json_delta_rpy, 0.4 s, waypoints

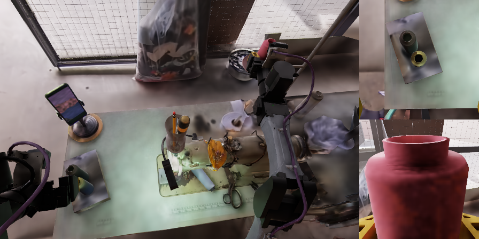R 619 -398 366, 97 -26 -3, -26 -97 1, 53. L 268 269 306, 47 -2 -88, 0 -100 2, 93. Camera 106 -7 852, 50 -11 -86, -13 -99 5

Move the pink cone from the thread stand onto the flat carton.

{"right": {"position": {"x": -4.8, "y": 3.9, "z": 77.4}, "rotation": {"roll": -0.4, "pitch": -0.1, "yaw": 0.9}, "grip": 0.43}}
